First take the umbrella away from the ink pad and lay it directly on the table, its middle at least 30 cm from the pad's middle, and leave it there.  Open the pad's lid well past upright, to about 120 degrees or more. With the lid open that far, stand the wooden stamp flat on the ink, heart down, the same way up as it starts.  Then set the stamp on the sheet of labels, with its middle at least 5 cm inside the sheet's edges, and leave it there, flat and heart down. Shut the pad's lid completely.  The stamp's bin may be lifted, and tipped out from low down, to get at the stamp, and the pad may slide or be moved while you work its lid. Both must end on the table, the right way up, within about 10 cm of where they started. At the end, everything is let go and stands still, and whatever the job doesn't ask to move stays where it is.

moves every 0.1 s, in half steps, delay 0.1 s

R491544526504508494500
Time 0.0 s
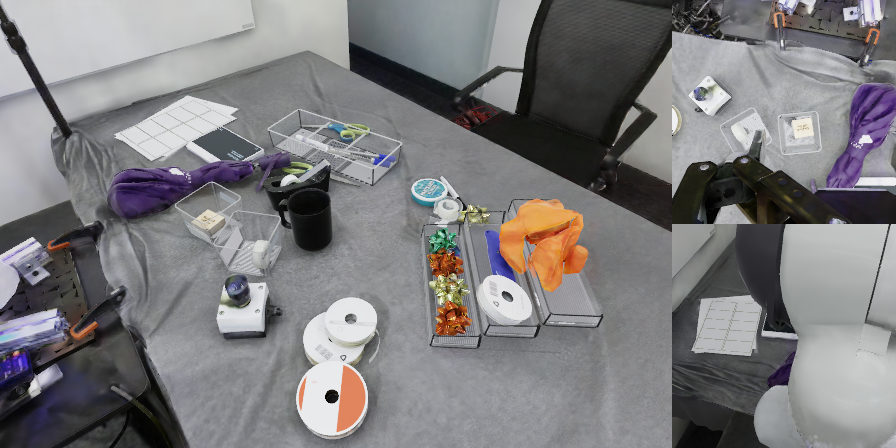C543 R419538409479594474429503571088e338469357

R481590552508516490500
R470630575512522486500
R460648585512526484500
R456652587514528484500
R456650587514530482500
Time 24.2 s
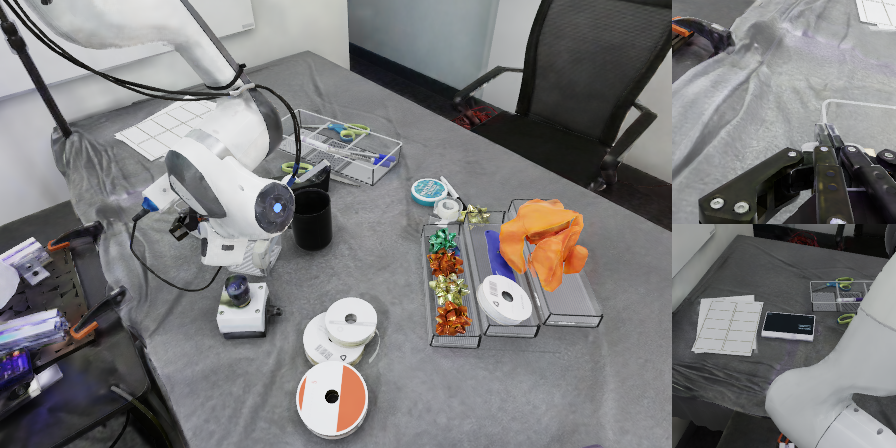C543 R415635408434549557559488580003e401497368

R500494500
R500496500
R498496500
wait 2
R494470512498500498498
R490442522496500494498
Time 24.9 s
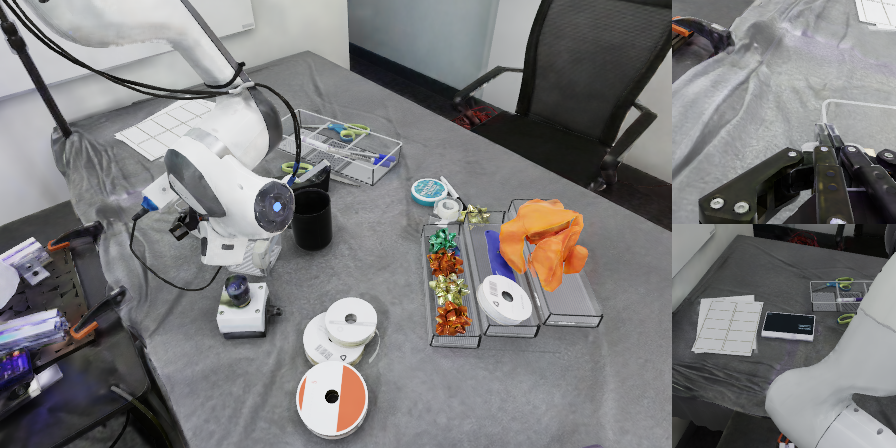C543 R415635408434550557560488579003e399496368

R491430544486502482498
R491426560475504471498
R492440570467506461498
R490452574463506457498
R490462570463506455498
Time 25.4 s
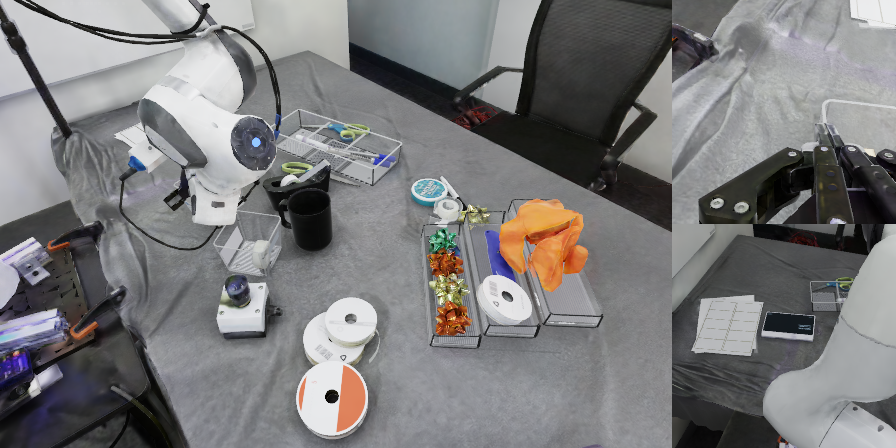C543 R415625416442563551558488581003e386485371

R493470564463508455498
R493474560463510455498
R493478556463512455498
R487482552461512457498
R483484550461514457498
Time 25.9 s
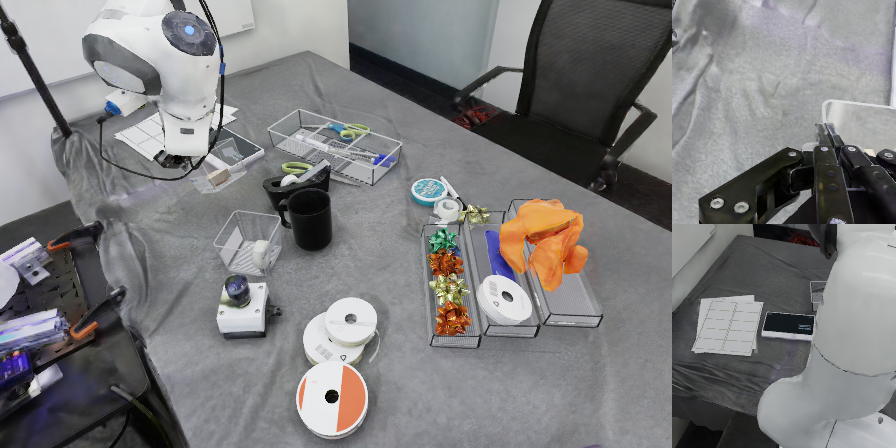C543 R414621430464586536558490581003e366475373

R475490547461516459498
R471494547461520461498
R463500545461524463498
R457504547463528465498
R455508549465530465498
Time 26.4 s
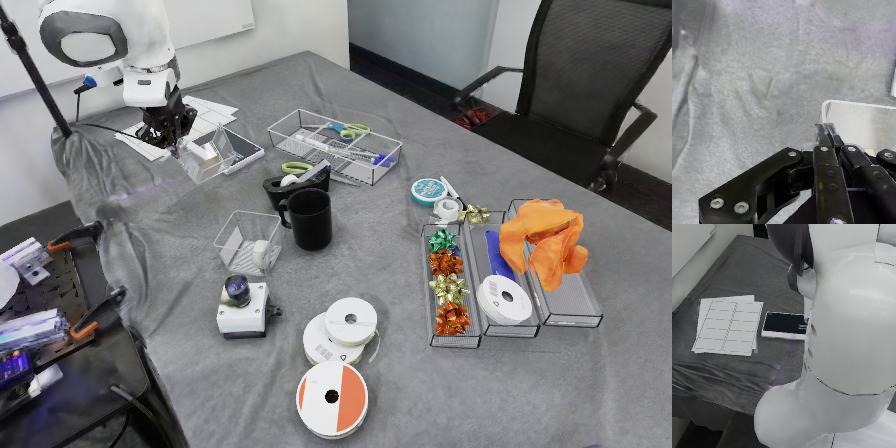C543 R407620438488598514565497576003e355472374

R453510551467530465498
R451512555465530463498
R449516557465530463498
R447528553461530465498
R449536553459528467498
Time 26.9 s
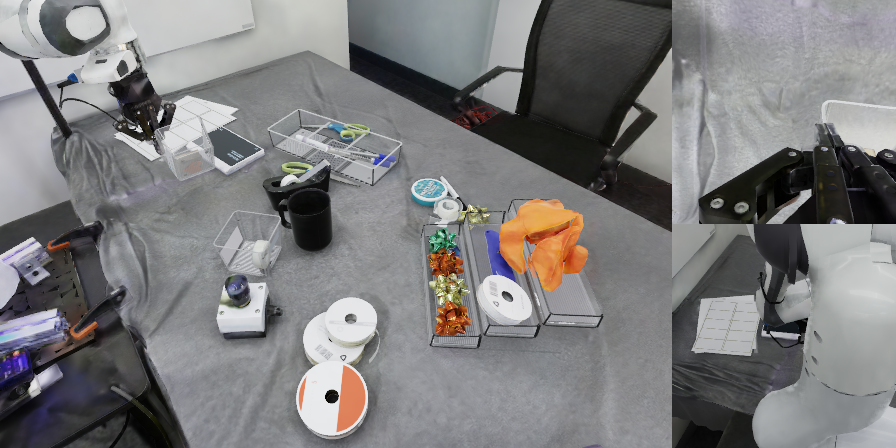C543 R396622443509599492576499564003e353473378

R455556541457522469498
R461572529457516473498
R481566526468510481498
R486568520472506483498
R492562516474504485498
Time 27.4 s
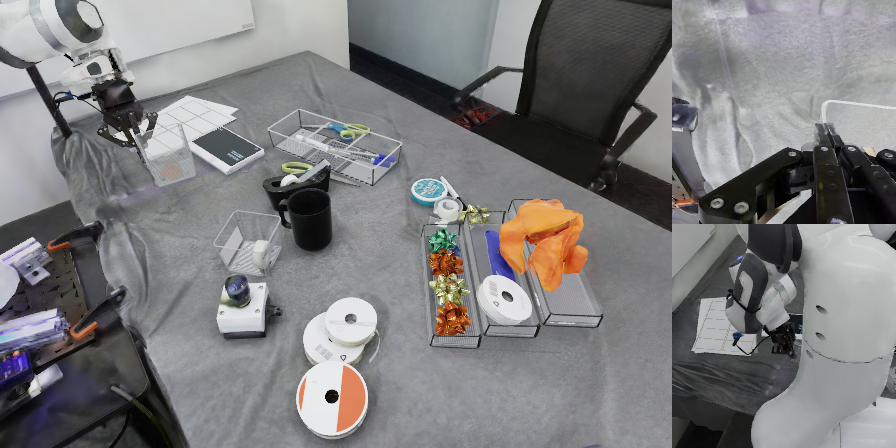C543 R386629445522591466584500555003e356478391

R490558514474502485498
R492548516480502488498e502548580
R494542520480500488498e492548578
R498536518482500488498
R494532518482500490498
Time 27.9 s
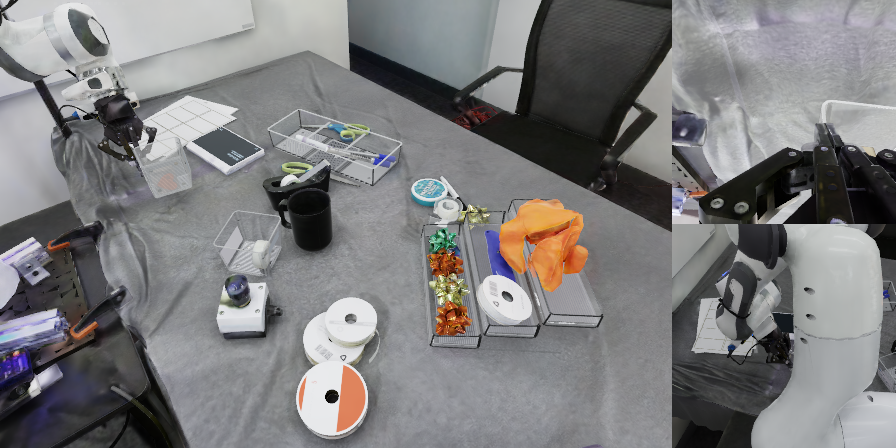C543 R383637443528584454585502553003e358485403

R494532518482502490498
R496530516484502492498e481544560
R498526520480502490498e473550565
R496520522474502487498
R493516526470500487498
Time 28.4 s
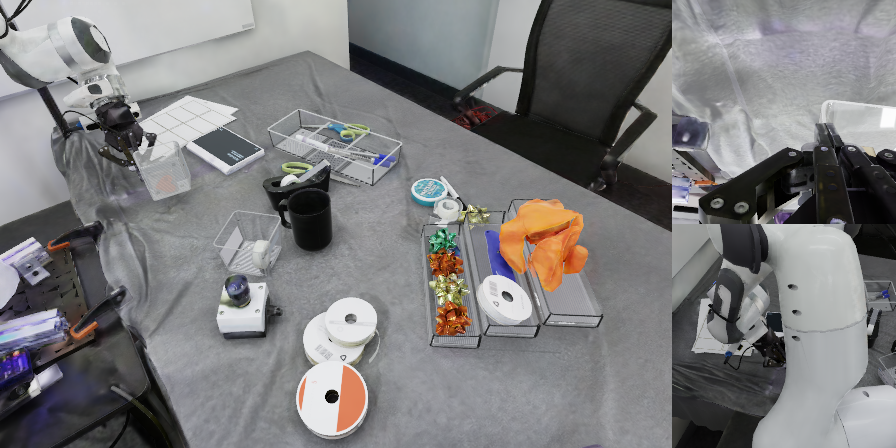C543 R382639443532577446585501553003e355490410

R493516530468500487498
R497520526476502491498e471562565
R500522522484502494498e477550551
R502520518490502498498
R502514514492500500498
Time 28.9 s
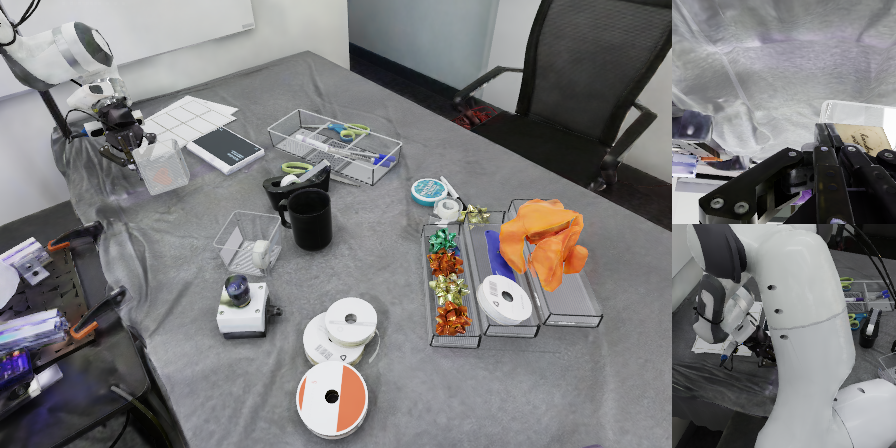C543 R381640445537568436585502552003e350496418

R502510512494500502498
R502510512
R500510510
R498510508
R498508504
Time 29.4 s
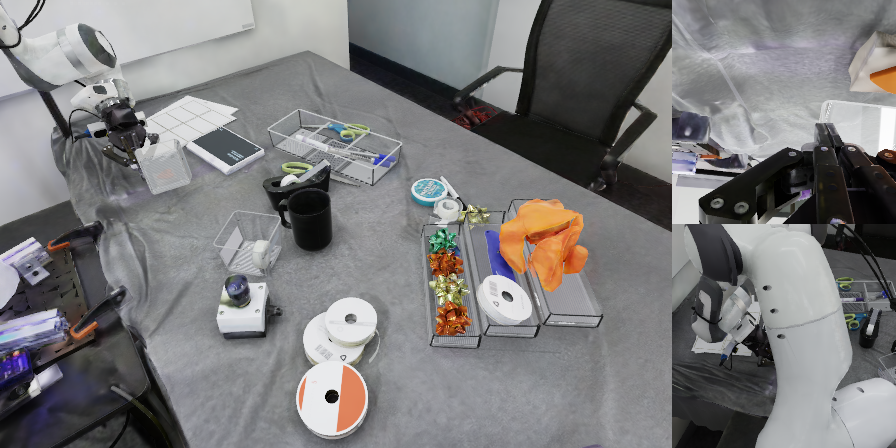C543 R381641446537566435586503552003e349498420

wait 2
R500496498
R500494498
R500496498
R500496498
R500496498
R500496498
R500496498
R500496498
R500496498
R500496498
R500496498
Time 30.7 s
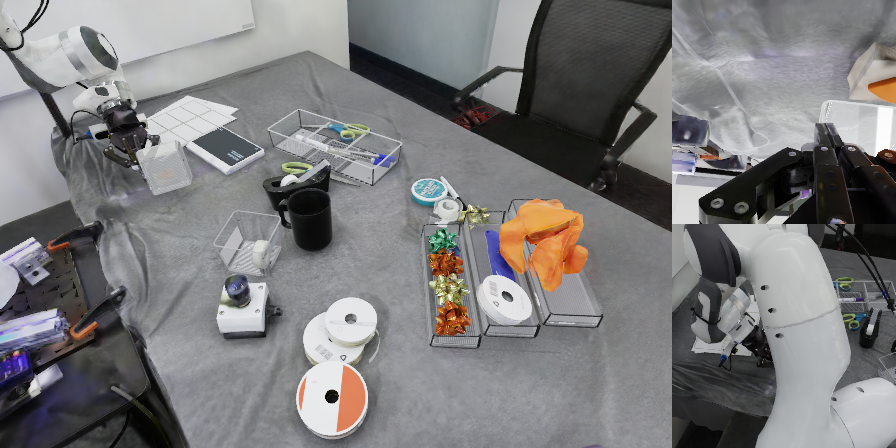C543 R381642447537566434585504552003e349500422

R498498496
R498498496
R498500496
hold
hold
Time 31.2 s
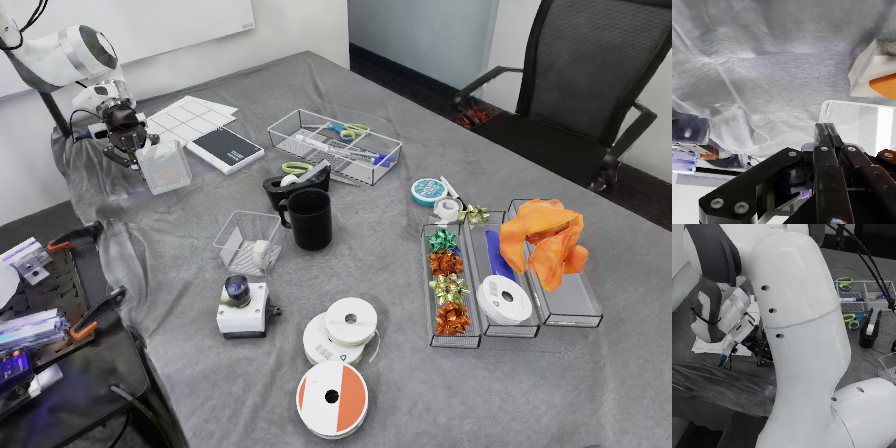C543 R381641447537566434585504552003e349499421

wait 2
R508480488506500502498
R517458474512500506498
R524444479528500513498
R532436487542500519498e502400388
R536434497549500523498e503398372
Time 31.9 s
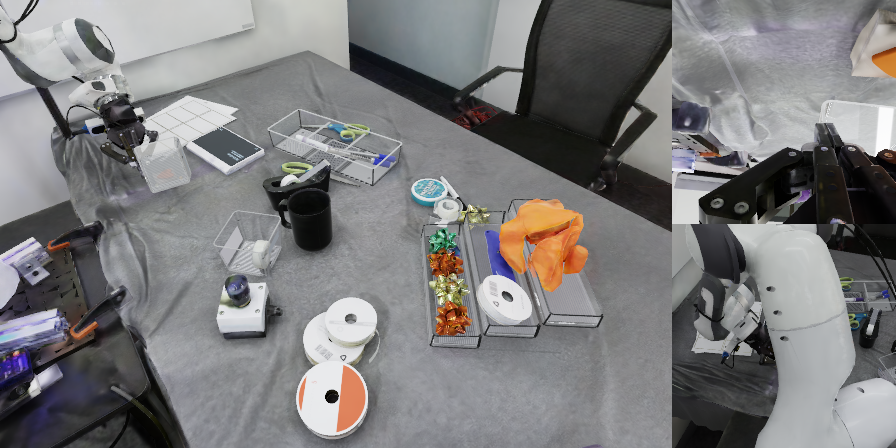C543 R383637445535570438585504552003e350493415

R532434499551500523498
R526438499553498525498
R524444499553496525498
R532452493551492527498
R538458489549488527498
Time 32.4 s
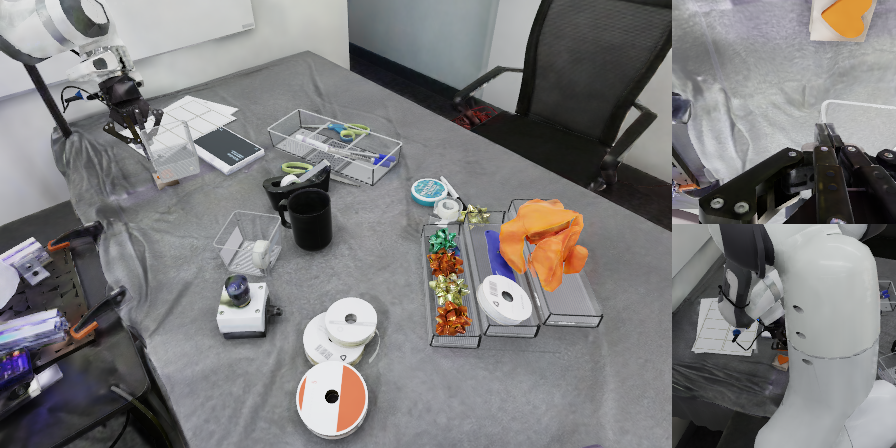C543 R390626446523590463585500553003e351479395

R544468481547482529498
R549474477545478527498
R555480473541474527498
R557482471541472525498
R559484471539472525498
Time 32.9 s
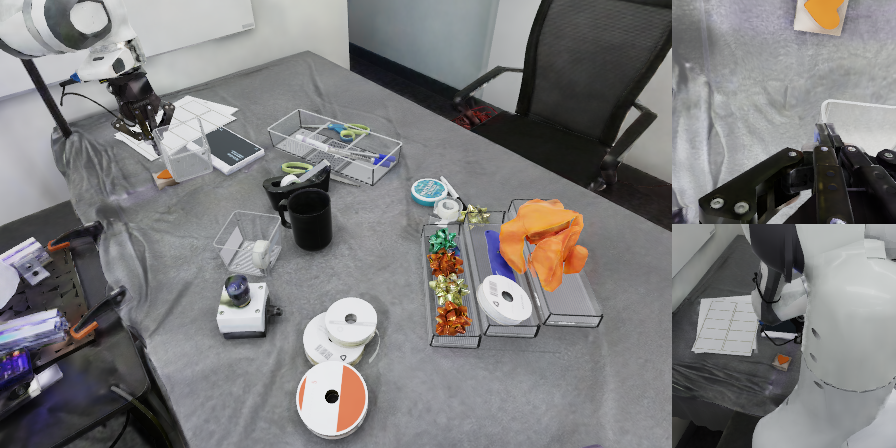C543 R398622442507599491578501563003e352473378

R563486473539470523498
R565486471539470523498
R565488471539472523498
R561490467539474525498
R557490463539476529498
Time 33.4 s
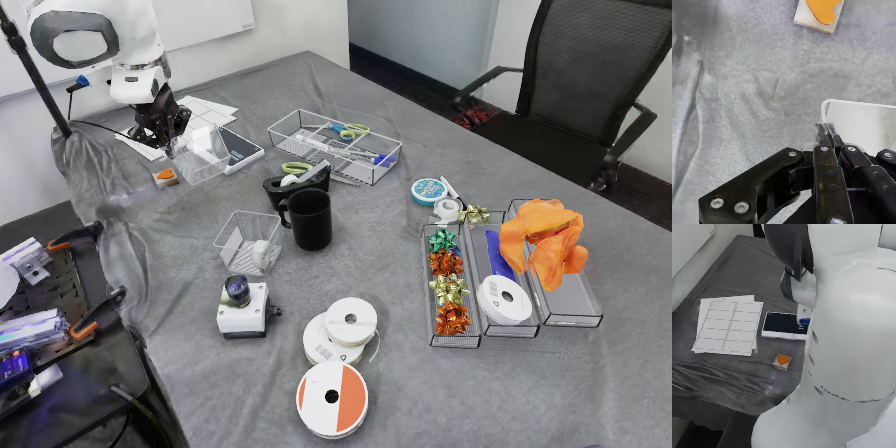C543 R406620436488598515567497575003e354472372

R553492463537478531498
R549498459537482533498
R543508453535486535498
R537518447531490537498
R531524443529492539498
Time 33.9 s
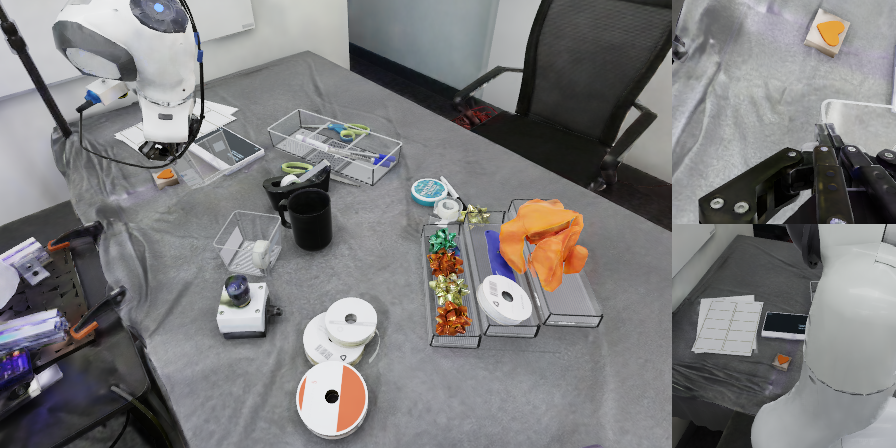C543 R410617427464586538559489580003e360473371

R529528439529494539498
R527532435527496541498
R526536433527496543498
R528552433523496541498
R527564439519496534498
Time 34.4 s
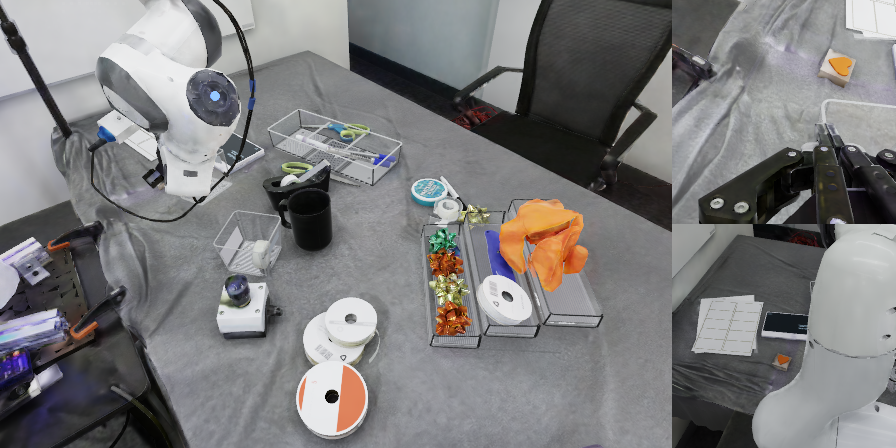C543 R410617416444564553559486580003e374479377

R525566451511496528498
R523568466506496520498
R518564480502496516498
R516556486500496512498
R514544490498498510498
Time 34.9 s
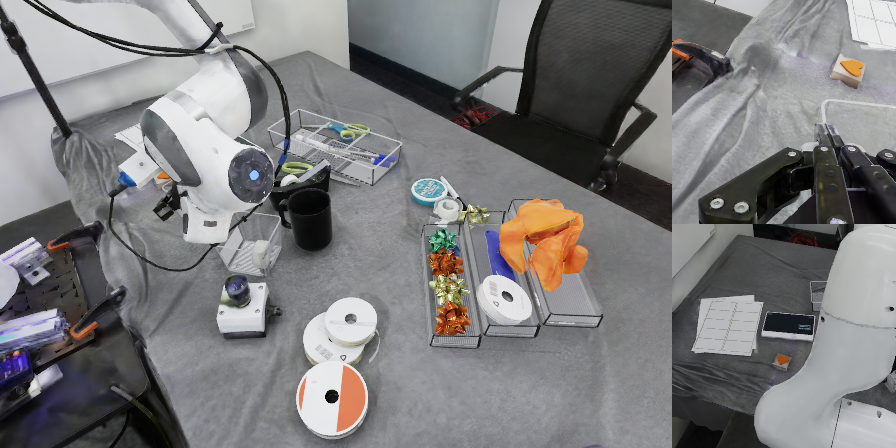C543 R412625409436552557559485579003e389490382

R514538490498500508498
R512534490498500506498
R512534490498500506498
R510534490498500506498
R510538490496500506498
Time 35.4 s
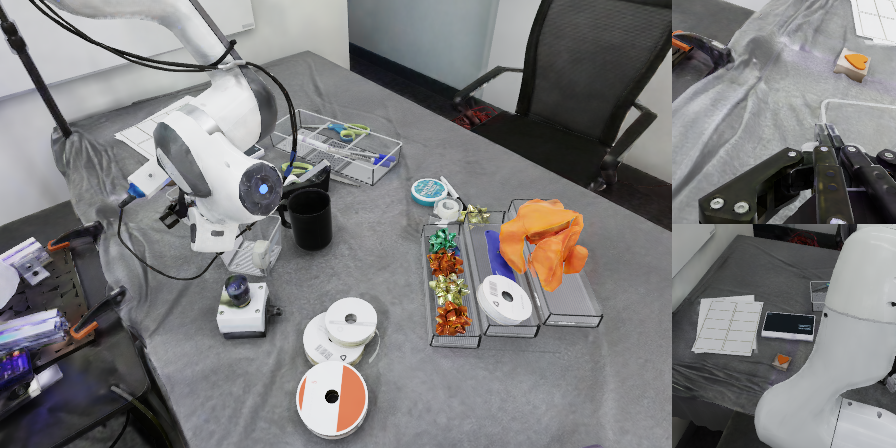C543 R413629409435550557559485580003e393494384

R508538490496502506498
R508532490496502506498
R508528490496502506498
R510524490496500506498
R510522490496500506498
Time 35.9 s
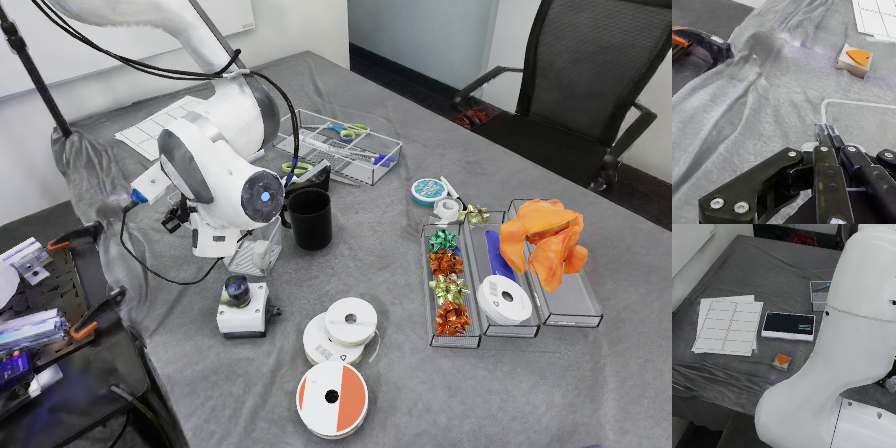C543 R413631409435550557559486579003e395496385

R508520490496500504498
R508520490496500506498
R506518490496500506498
R504514492
R500506494
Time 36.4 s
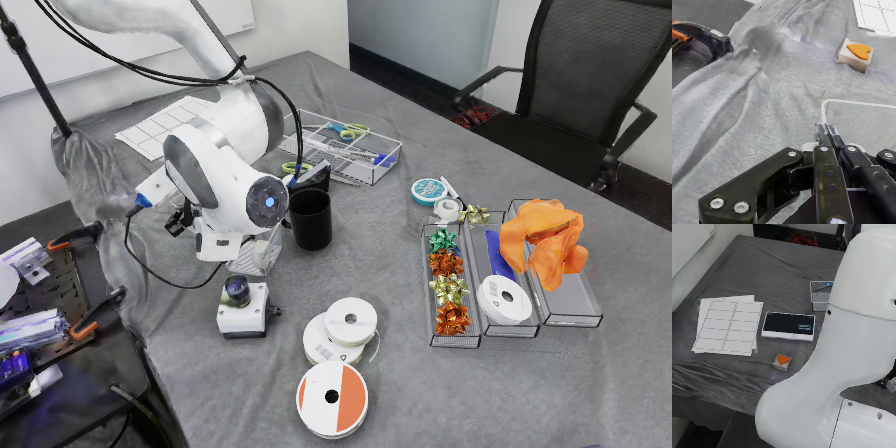C543 R414634409435550557559486579003e396498385

hold
R498494498
R498492498
R496494498
R496494496
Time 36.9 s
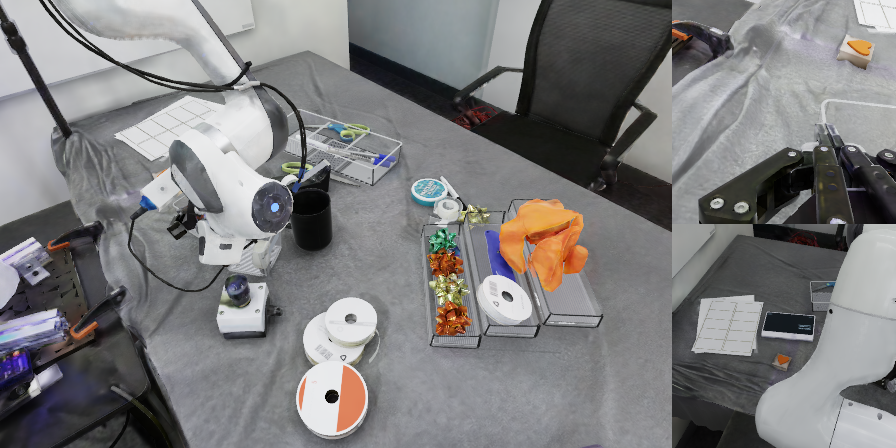C543 R415635408434549557560488579003e398500385

R496494498
R496494498
R498494500
R498494502
R498494502
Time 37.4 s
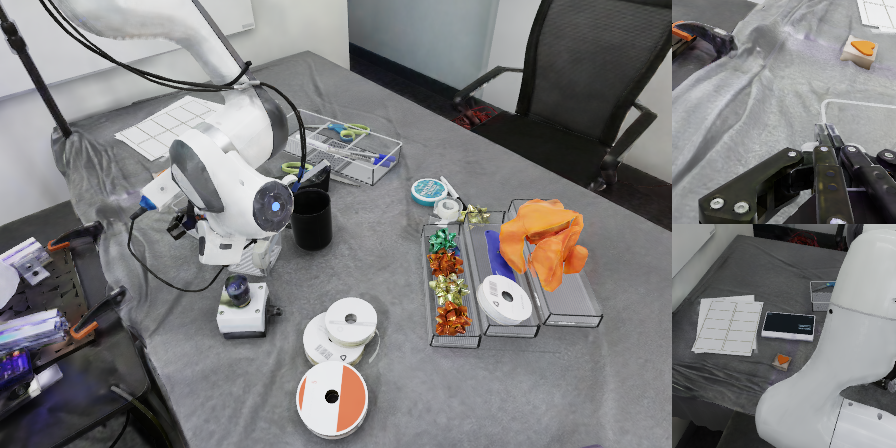C543 R414635408433549556559489580003e398500385

R498496502
hold
R496500500
R496500500
R496502500
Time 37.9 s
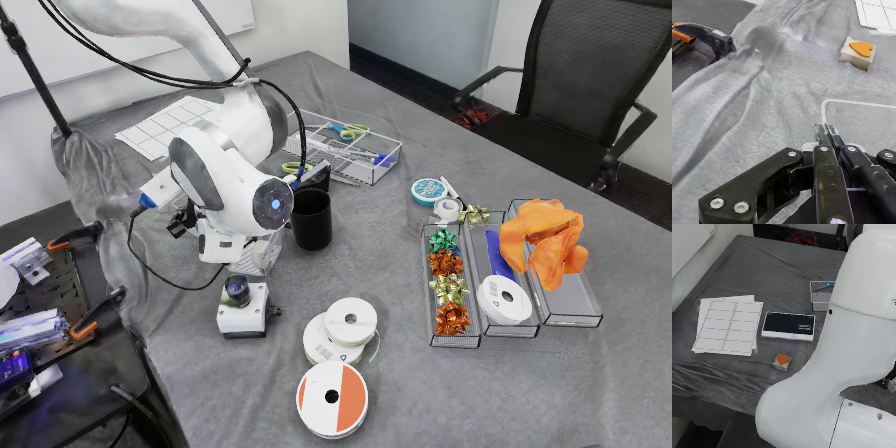C543 R414634408434549556559488580003e397499385

hold
hold
hold
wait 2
R502502500500500498533
R502502500500500498533
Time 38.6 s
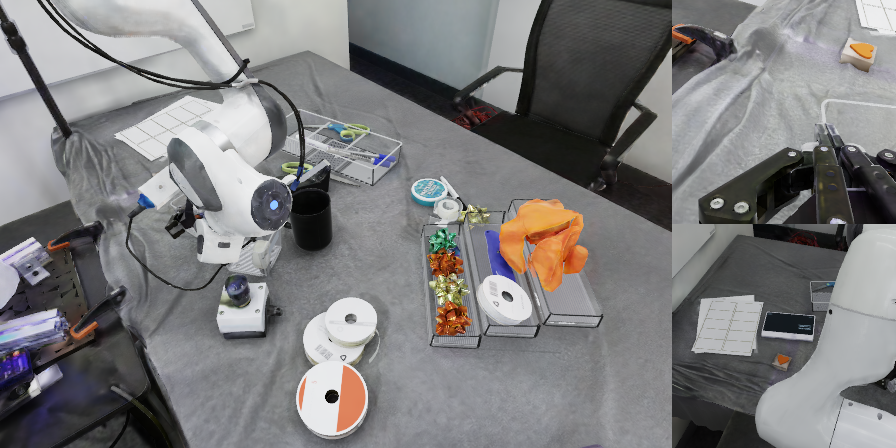C543 R414634408434549557559489580004e397499385

R502502500500500498531
R500502500500500498521
R500504498500500498511
R500504498
R500504498
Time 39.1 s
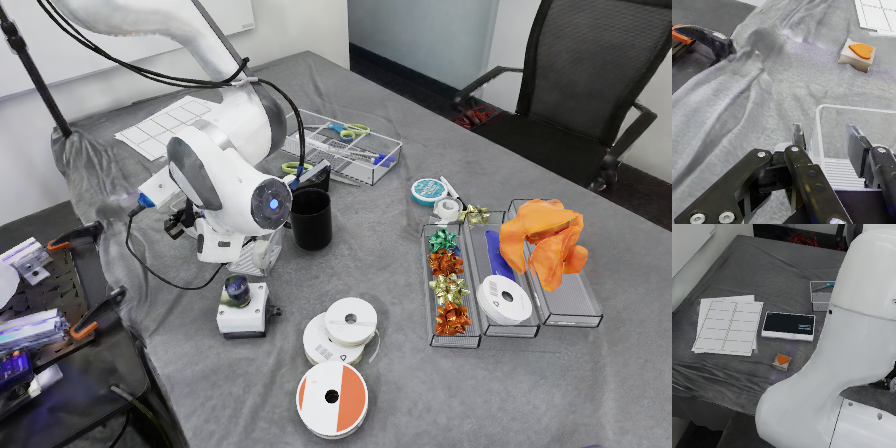C543 R414633408434549557559488580036e397499385

R500504498
hold
hold
hold
hold
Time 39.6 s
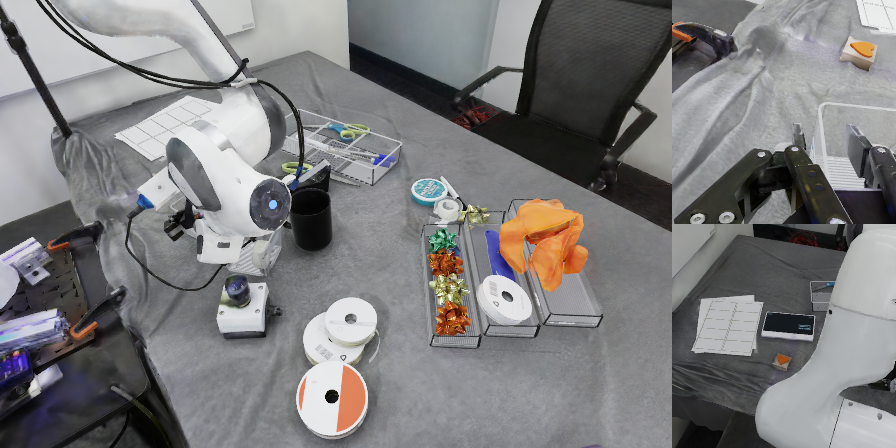C543 R414634408434550556559488580036e397499385

hold
R500462502
R500424502
R494392510498488500504
R488368516496474502500
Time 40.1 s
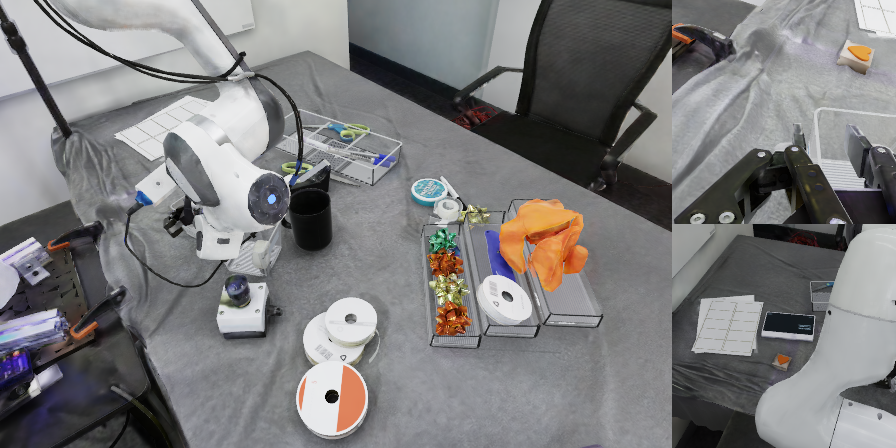C543 R414630408434550556558487580036e395496384

R479390530494456504511
R473424537490444504507
R473462541488436504513
R475488541486432506506
R479498540486430506513
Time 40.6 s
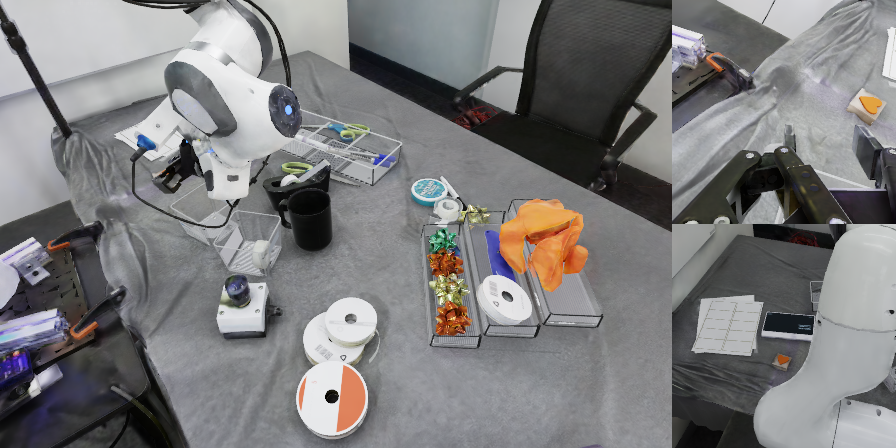C543 R410614415422553534532487594051e385488384

R483504536486430508506
R487506536486430508513
R489508536484430508508
R491510536484428506512
R491510538486428506505
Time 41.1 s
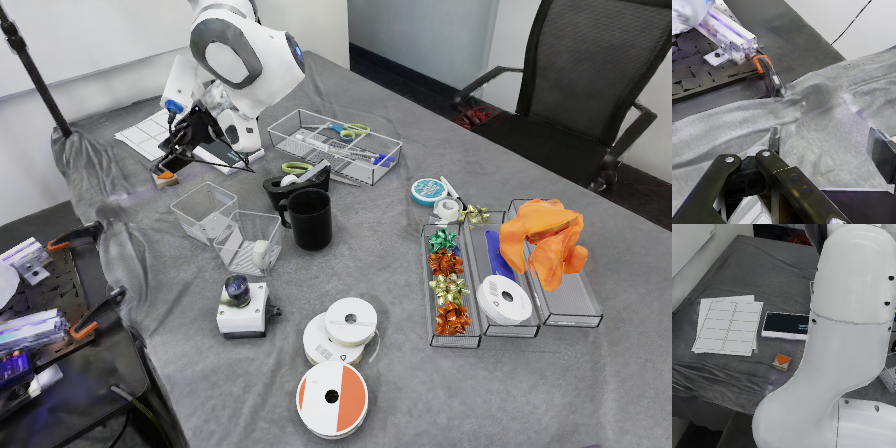C543 R404613423416554495489492599067e383492394

R491510538486428506510
R491510540486428506500
R491510540486428506509
R489512542486428506500
R487512546486428506507
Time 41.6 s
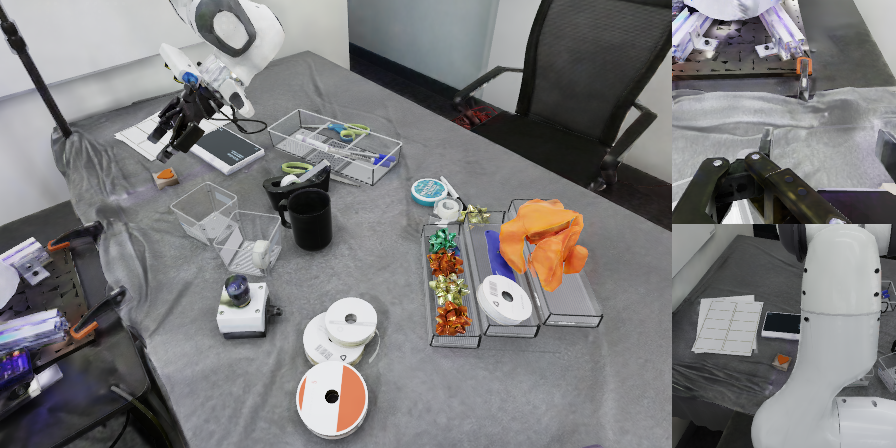C543 R399614432428554456446498584080e379497406

R487512548486428506500
R487514550486428506505
R485514550486430506500
R483516552486430506500
R483516554486430504500
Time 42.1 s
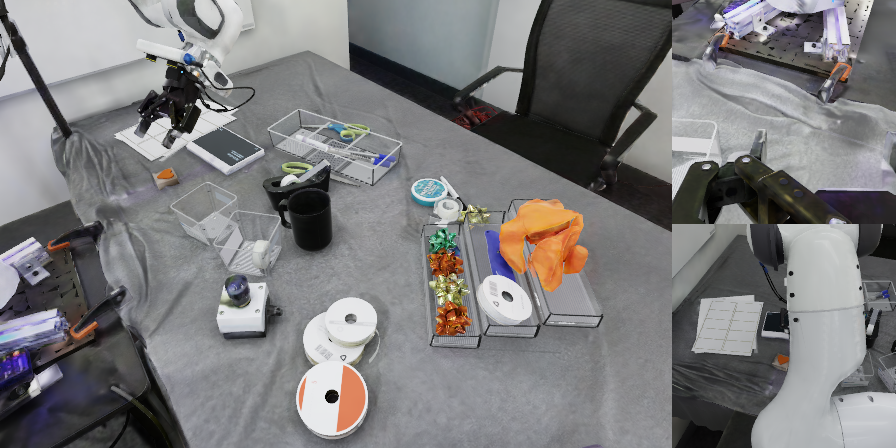C543 R392616441456552427415500552087e372503417

R481518558486430504500
R479518560486430504500
R477520561484432502500
R475520563484432502500
R475522563484432502500
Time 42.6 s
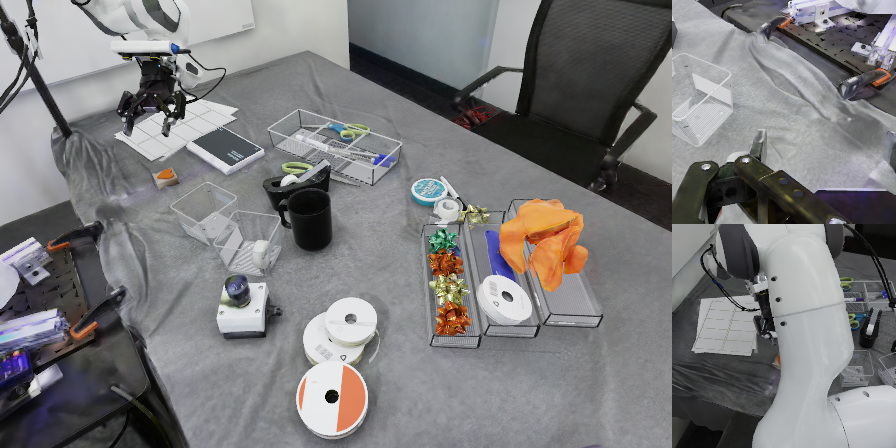C543 R385618452493550413400502509087e362509425

R475524563484432500500
R477536561486432500500
R477548561486434500500
R483578554488438500500
R489606548490442500500
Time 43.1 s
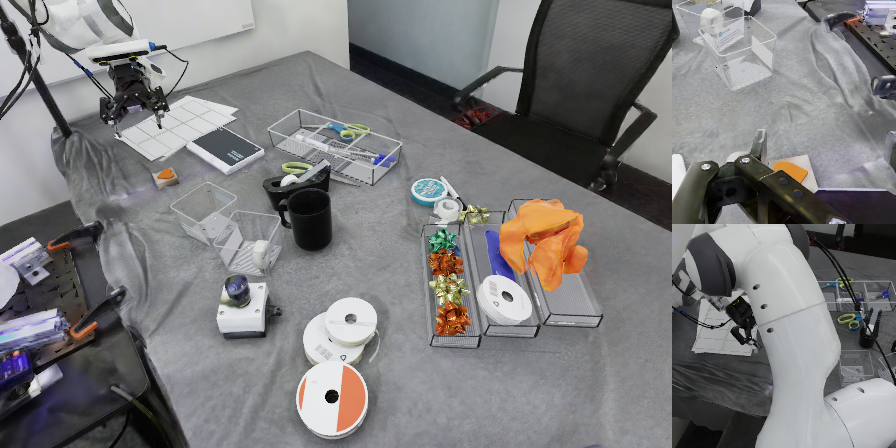C543 R378623464533546417407501464087e350515431

R501588530492462500500
R510562516492480498500
R518532508494494500500
R522514508
R520508508
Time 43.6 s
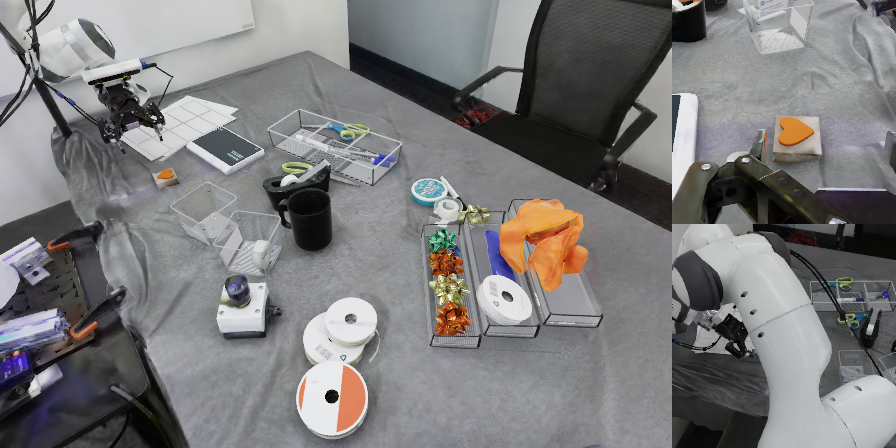C543 R375634468550543425416501445087e344521435

R518510504e500520508
R514510500
R508512498
R500508498
R494504500
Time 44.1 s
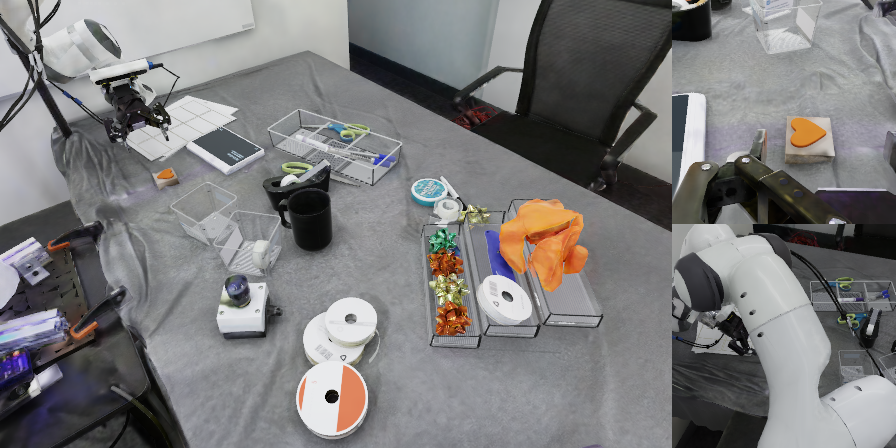C543 R378635469549543424416500445087e344523435

R492498500
R494492500
R494492498
R496492496
R496494494
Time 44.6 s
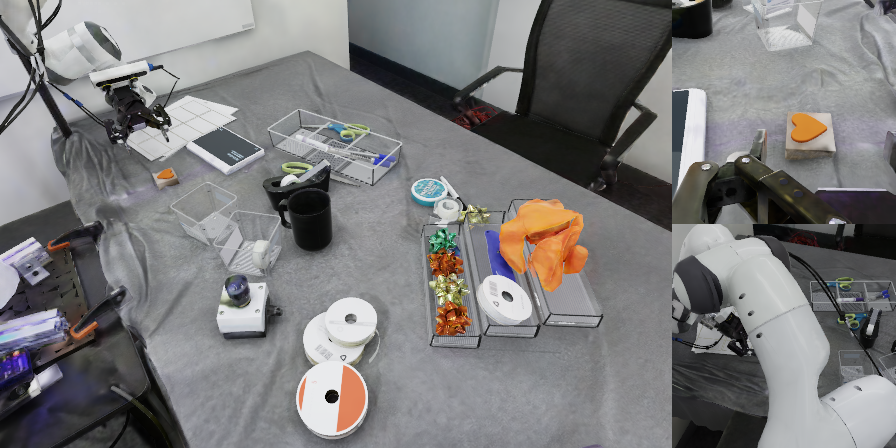C543 R378636469550543425417500445087e344524436

R496496494
R498496496
R498496496
R498496498
hold
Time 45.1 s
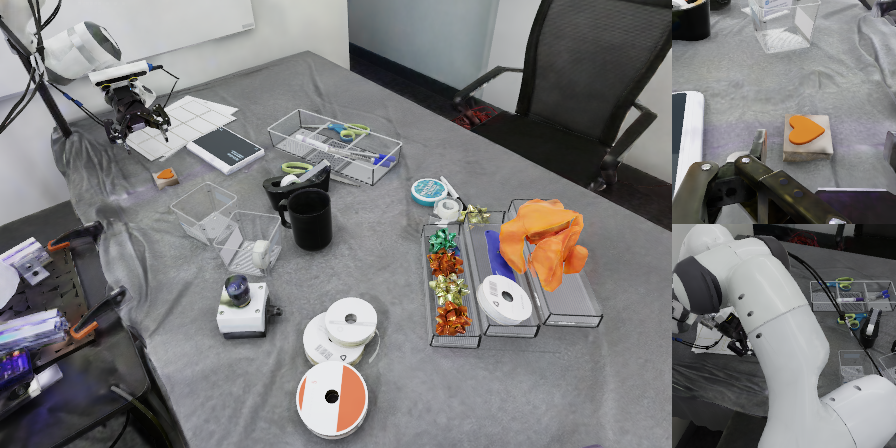C543 R378635469549542424416500446087e344524436

hold
hold
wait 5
R508516486
R519530474
R527544467500502498500
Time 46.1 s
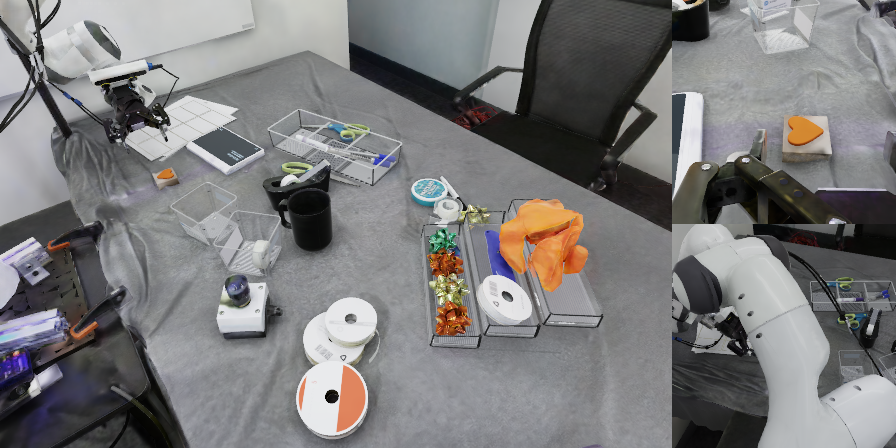C543 R377635468549542424416499446087e344524436

R535556465
R537562465
R537568467506504498500
R535568467506504498500
R533568469506502498500
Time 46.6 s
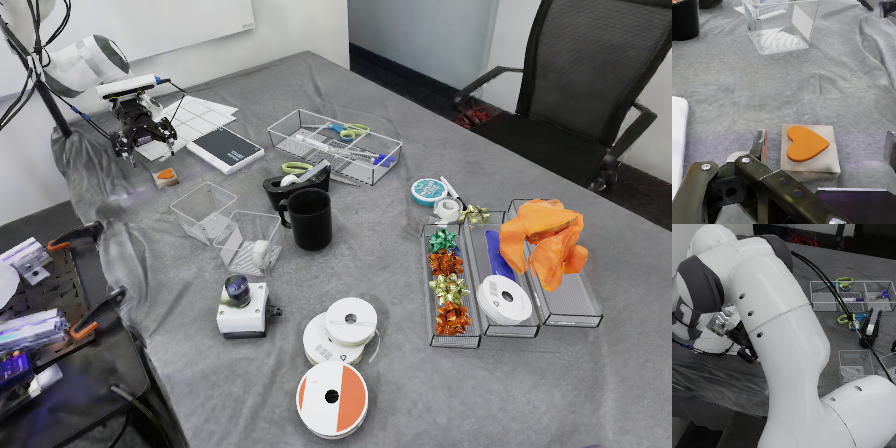C543 R382641461548541422415498447087e346524436

R524554481506500498500
R518540492506498498500
R512528502506498496500
R510522508506498496500
R510520508506498496500
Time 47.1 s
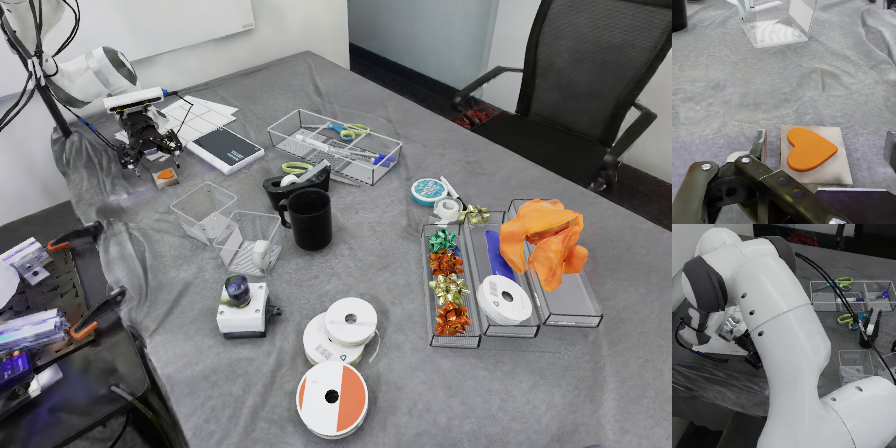C543 R384646457546541421414497448087e347526436

R510520508506498496500
R510518506504498496460
R510516504504498498460
R506512502502498500460
R502506502500500500460
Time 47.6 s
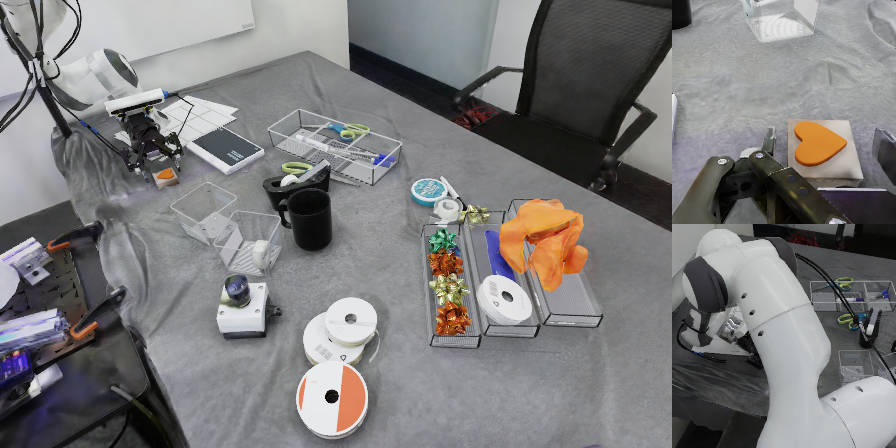C543 R386649457548542423415500448069e348526436

R498500502500500500460
R498498504500500500460
R498498504500500500460
R498498504500500500460
R498498502500500500460
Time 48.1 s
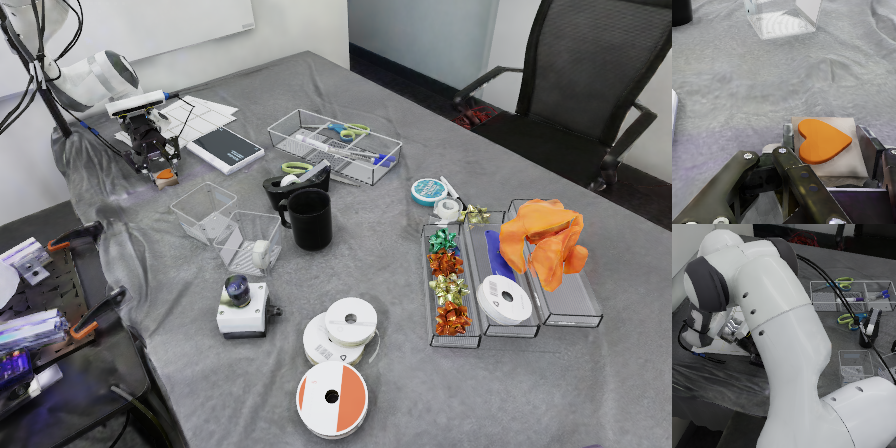C543 R386649457548542423415500447050e348527436

hold
hold
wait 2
R500450500492500496490
R502400500486500492490
R510368516496504496490
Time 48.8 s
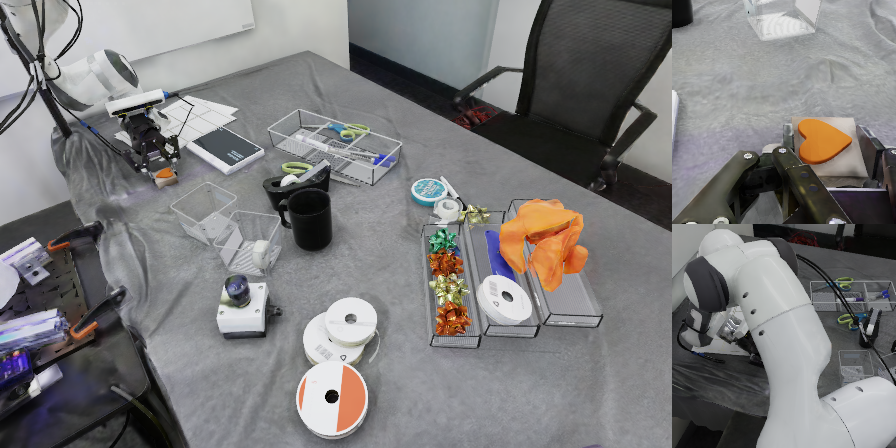C543 R386647458548541422415501448050e349526436

R515350534510506502490
R523374549526510511490
R529400551536514517490
R529438545541516523490
R525468541545516527490
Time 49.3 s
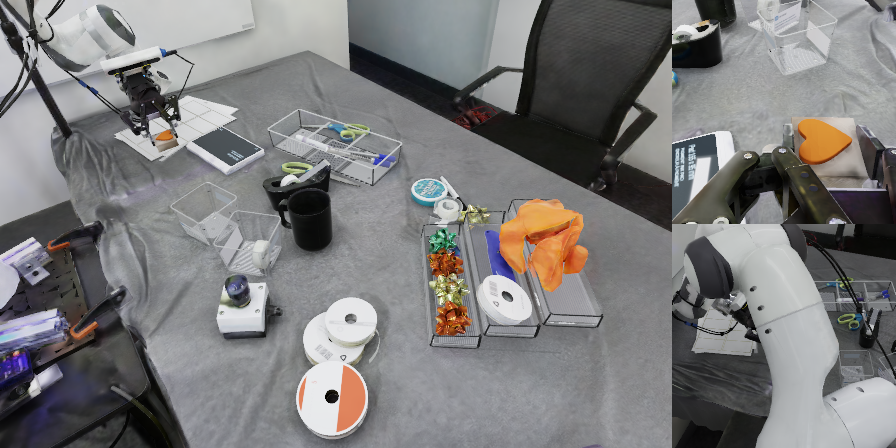C543 R391627468545549425412507452050e350514431

R519484538547516527490
R515490540549514527490
R511488542549514527490
R511486544549514527490
R511484546551514527490
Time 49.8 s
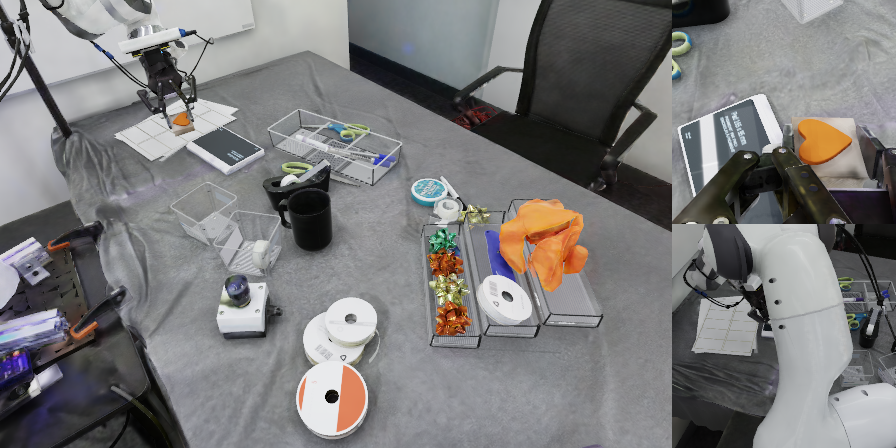C543 R398625479531575441407509464050e358505423

R513484548551512525490
R513486548551512523490
R513488548551512523490
R513490550552512521490
R515492552552512519490
